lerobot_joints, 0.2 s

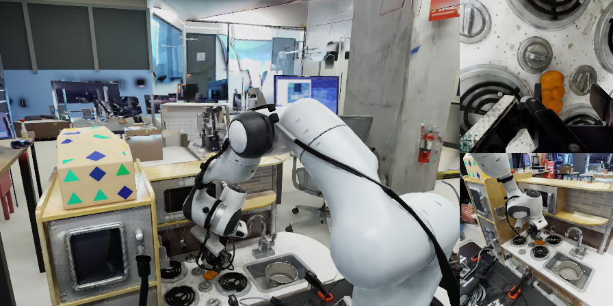R joints 12 55 0 -101 54 168 21, 658 116 82, 25 23 -94, 83 45 33, 56. Camera -313 407 787, 90 -35 -26, -36 -93 0
{"j1.pos": 12.0, "j2.pos": 54.7, "j3.pos": -0.2, "j4.pos": -101.4, "j5.pos": 53.6, "j6.pos": 168.3, "j7.pos": 21.1, "grip.pos": 64}

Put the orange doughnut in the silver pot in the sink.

{"j1.pos": 17.0, "j2.pos": 57.0, "j3.pos": -5.4, "j4.pos": -98.9, "j5.pos": 49.8, "j6.pos": 165.8, "j7.pos": 28.3, "grip.pos": 64}
